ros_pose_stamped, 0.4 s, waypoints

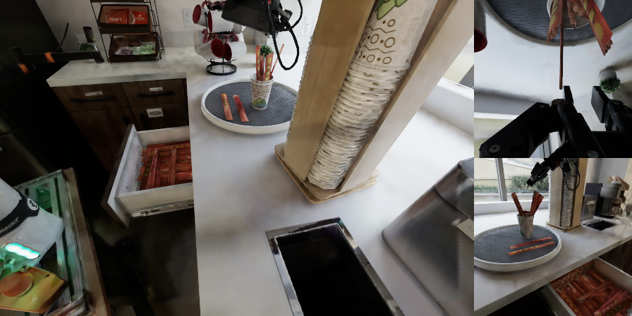R 800 -22 297, 65 32 -69, -30 94 14, 23. Camera 282 -508 416, 46 57 -68, 79 -62 1
pose: {position: {x: 0.7996, y: -0.0221, z: 0.2970}, orientation: {x: -0.115, y: 0.911, z: 0.126, w: 0.375}}
gripper: {position: 0.0234}

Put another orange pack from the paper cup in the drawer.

pose: {position: {x: 0.8469, y: -0.0187, z: 0.2763}, orientation: {x: -0.117, y: 0.907, z: 0.135, w: 0.380}}
gripper: {position: 0.0236}
